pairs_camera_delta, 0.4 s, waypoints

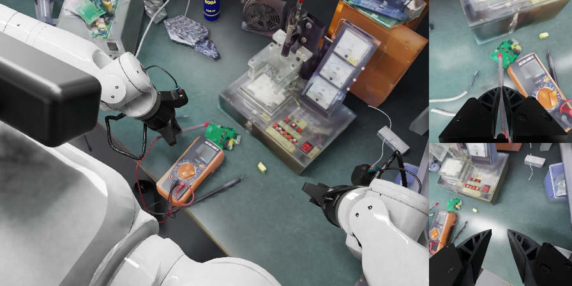R 221 119 723, 1 4 100, 89 46 -2, 30. L -90 -30 906, 34 31 89, 40 81 -44, 10. Camera 860, 0 -48 -88

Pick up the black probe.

R: position x=-82 y=-33 z=+55 rotation rx=-2.1 ry=-1.4 rz=+10.0 grip=-12 | L: position x=+29 y=-24 z=-4 rotation rx=-4.3 ry=+2.8 rz=+16.5 grip=-10
